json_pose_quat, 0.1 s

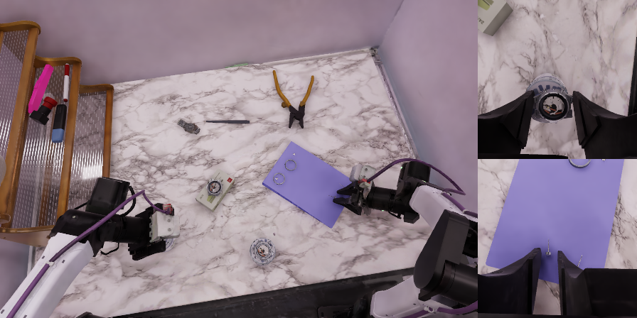R 310 -303 31, 38 80 -47, 91 -42 2, 21. L 213 170 91, 1 -63 -77, -99 -8 5, 50. Camera 74 -24 891, 39 -1 -92, -6 -100 -1
{"right": {"position": [0.310, -0.303, 0.031], "rotation": [0.270, -0.719, -0.467, -0.439], "gripper": 0.021}, "left": {"position": [0.213, 0.170, 0.091], "rotation": [0.246, 0.700, -0.630, 0.230], "gripper": 0.050}}

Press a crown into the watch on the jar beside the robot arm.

{"right": {"position": [0.308, -0.300, 0.027], "rotation": [0.275, -0.717, -0.470, -0.436], "gripper": 0.020}, "left": {"position": [0.230, 0.170, 0.094], "rotation": [0.194, 0.776, -0.532, 0.278], "gripper": 0.007}}
